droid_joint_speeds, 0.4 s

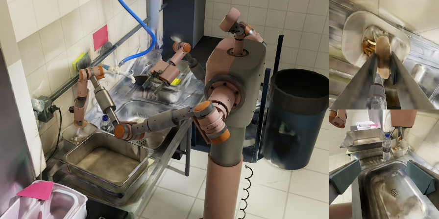R joints 130 -90 -105 -110 52 93 -19, 419 -20 259, 36 79 -49, 91 -42 -1, 78. L joints -147 -91 128 -65 -28 100 -56, 678 236 157, 22 -6 -97, 32 -94 13, 19. Camera -251 1455 1240, 31 -77 -56, -93 -37 0

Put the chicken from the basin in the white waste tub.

[0.00, 0.00, 0.00, 0.00, 0.00, 0.00, 0.00, 0.00, 0.08, 0.00, 0.02, 0.03, 0.04, -0.09, 0.01, 0.82]
